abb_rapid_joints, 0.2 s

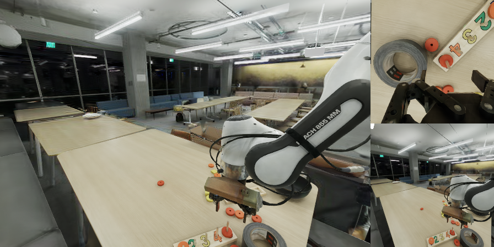R joints -10 -10 32 -150 7 143 91, 398 148 95, -1 0 -100, 97 24 -1, 84. Camera 210 557 539, 67 -69 -27, -72 -70 -1
MoveAbsJ [-10.1,-9.9,31.6,-150.5,6.5,142.5,91.5], vmax, fine, tool0;
g_MoveTo 84.2;

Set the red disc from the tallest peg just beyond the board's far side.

MoveAbsJ [-10.7,-9.1,31.9,-149.6,5.6,142.4,92.9], vmax, fine, tool0;
